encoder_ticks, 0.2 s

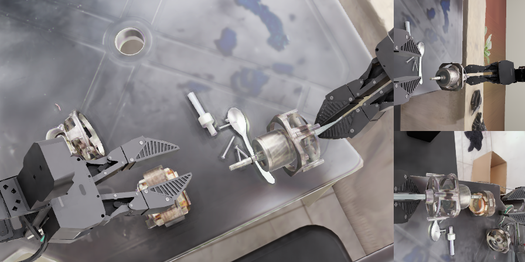R joints -69 -94 104 -124 -37 3 48, 257 -219 99, -8 67 -74, 99 0 -11, 8. L joints -39 66 -67 -128 42 18 -31, 286 -1 147, 0 -86 -51, -100 -1 2, 33. Camera 155 26 821, 23 -11 -97, -42 -91 0
1269,973,3229,640,1629,2077,2596,8,1604,2804,1289,594,2529,2252,1699,33

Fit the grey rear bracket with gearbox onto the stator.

1244,1034,3197,556,1630,2262,2540,0,1538,2812,1334,552,2543,2413,1661,34
